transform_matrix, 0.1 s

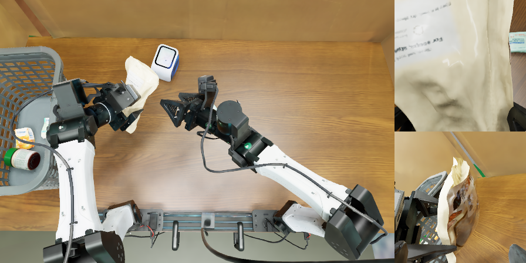R 309 104 315, 55 82 -13, 57 -49 -66, 78. L 329 230 266, 64 -49 -60, -73 -63 -26, 74. Camera 11 48 914, 33 -1 -94, 1 -100 1
right matrix: 0.604 0.573 0.553 0.309 -0.290 -0.488 0.823 0.104 0.742 -0.658 -0.129 0.315; gripper: 0.078
left matrix: 0.251 -0.729 0.636 0.329 -0.602 -0.632 -0.487 0.230 0.758 -0.261 -0.598 0.266; gripper: 0.074

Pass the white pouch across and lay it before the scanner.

right matrix: 0.606 0.572 0.553 0.310 -0.290 -0.488 0.823 0.104 0.741 -0.659 -0.130 0.315; gripper: 0.077
left matrix: 0.250 -0.737 0.628 0.325 -0.584 -0.632 -0.510 0.223 0.772 -0.239 -0.588 0.261; gripper: 0.070
